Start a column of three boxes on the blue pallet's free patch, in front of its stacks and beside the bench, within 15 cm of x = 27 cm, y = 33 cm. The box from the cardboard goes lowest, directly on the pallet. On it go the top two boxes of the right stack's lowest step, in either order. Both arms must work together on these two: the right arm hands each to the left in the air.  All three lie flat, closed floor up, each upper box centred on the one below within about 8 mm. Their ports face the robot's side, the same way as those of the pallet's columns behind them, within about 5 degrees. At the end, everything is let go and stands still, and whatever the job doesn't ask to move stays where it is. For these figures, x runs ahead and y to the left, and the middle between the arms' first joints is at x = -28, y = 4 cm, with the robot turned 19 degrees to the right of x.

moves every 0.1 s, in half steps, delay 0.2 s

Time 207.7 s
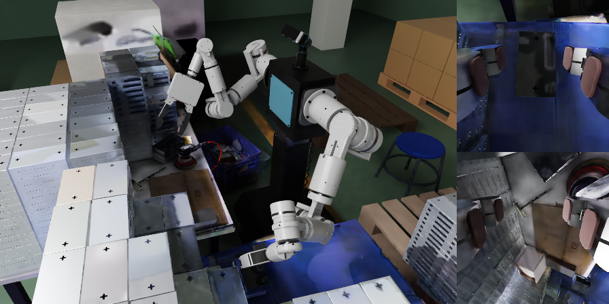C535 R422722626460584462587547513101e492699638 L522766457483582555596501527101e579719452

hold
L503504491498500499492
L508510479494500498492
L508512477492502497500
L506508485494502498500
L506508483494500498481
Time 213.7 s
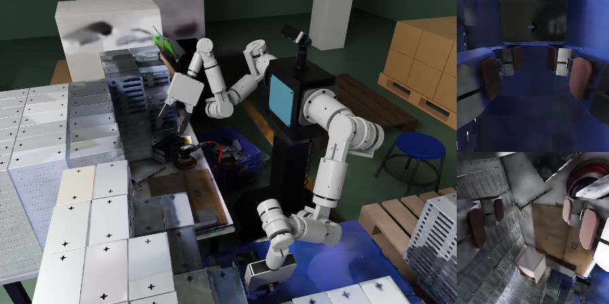C535 R422722626460584462587547513101e492699638 L530788438493596528597499526051e586726455

L499500504
L499500504
L499500504
L497500503
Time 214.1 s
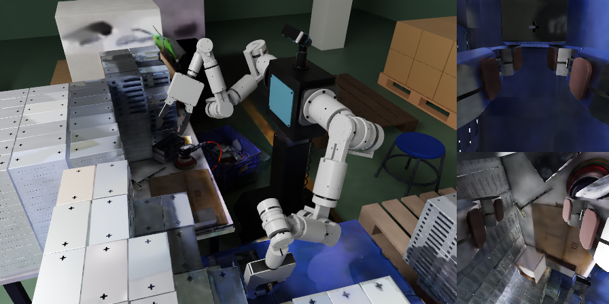C535 R422722626460584462587547513101e492699638 L529787439492596528597500526051e585726456

L496500505e485504512
L498500506e484504513
L496500505
L497500501
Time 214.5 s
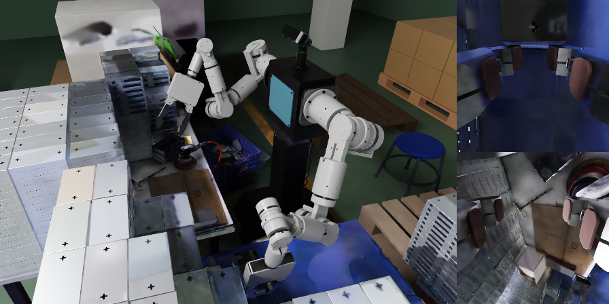C535 R422722626460584462587547513101e492699638 L529788439493596528596500526051e584726457

L499500504
hold
hold
hold
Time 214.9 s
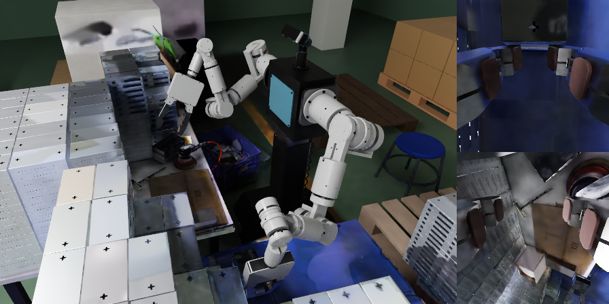C535 R422722626460584462587547513101e492699638 L528788440492596528597500526051e583727458

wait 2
L500498500
L500496500
L499496502
L499496504
L499496502
L499496502
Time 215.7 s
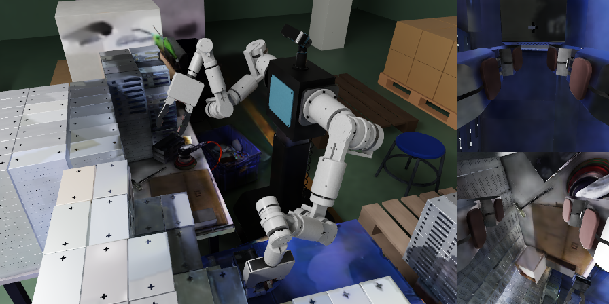C535 R422722626460584462587547513101e492699638 L528787441493596528597500526051e583727458

L499498504e485502512
L499500504e484502513
hold
hold
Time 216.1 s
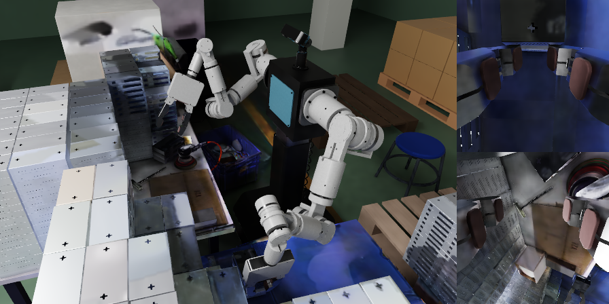C535 R422722626460584462587547513101e492699638 L528787441493596528596500526051e581727459

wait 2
L501500496504502501500
L502502490508502503500
L501514492510502502500
L501524496512502502500
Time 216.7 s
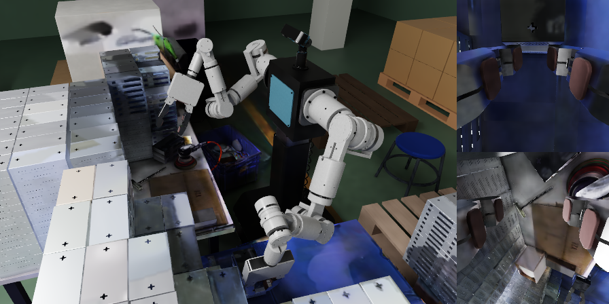C535 R422722626460584462587547513101e492699638 L528787441492595530597500525051e581727459

L503520499508500501500
L502520501508500501500
L499524502511502504500
L500518500508502503500
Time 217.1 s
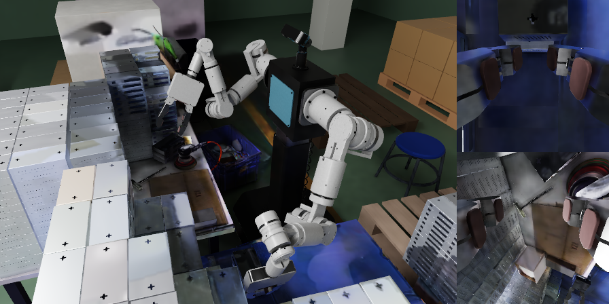C535 R422722626460584462587547513101e492699638 L528790440491593537597500524051e582725456

L500508504
L498504510
L497502509
L497500508
